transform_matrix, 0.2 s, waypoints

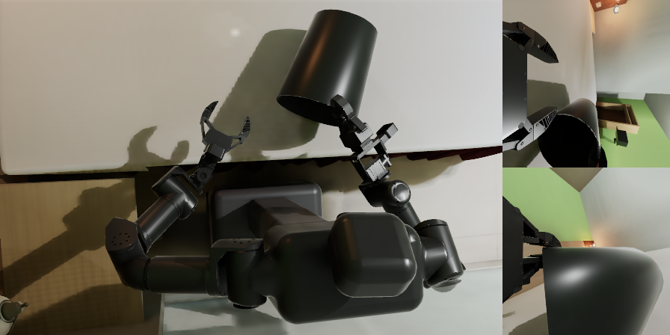R 391 -97 848, 87 50 3, -11 25 -96, 11. L 396 184 760, 86 -48 -15, -49 -87 0, 94. Camera 314 363 2147, -7 -16 -99, -5 -99 16
right matrix: 0.487 -0.111 0.866 0.391 -0.830 0.251 0.499 -0.097 -0.273 -0.962 0.030 0.848; gripper: 0.011
left matrix: 0.132 -0.488 0.863 0.396 -0.072 -0.873 -0.483 0.184 0.989 0.002 -0.150 0.760; gripper: 0.094

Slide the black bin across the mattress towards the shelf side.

right matrix: 0.486 -0.109 0.867 0.391 -0.830 0.251 0.497 -0.097 -0.272 -0.962 0.031 0.848; gripper: 0.000
left matrix: 0.138 -0.489 0.862 0.394 -0.071 -0.872 -0.484 0.184 0.988 0.006 -0.155 0.758
